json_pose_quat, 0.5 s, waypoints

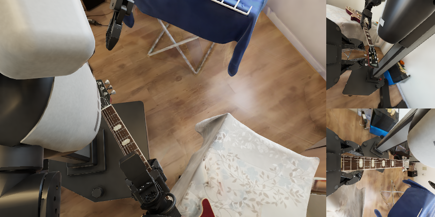R 176 -176 28, -22 45 -87, 90 44 0, 51. L 113 235 91, -44 -71 -54, -31 69 -65, 24. Camera 241 -220 749, 4 30 -95, 99 -13 0
{"right": {"position": [0.176, -0.176, 0.028], "rotation": [0.217, -0.510, -0.821, -0.137], "gripper": 0.051}, "left": {"position": [0.113, 0.235, 0.091], "rotation": [0.278, 0.055, -0.876, 0.390], "gripper": 0.024}}

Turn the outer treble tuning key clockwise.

{"right": {"position": [0.276, -0.145, 0.030], "rotation": [0.200, -0.609, -0.750, -0.163], "gripper": 0.010}, "left": {"position": [0.113, 0.235, 0.090]}}
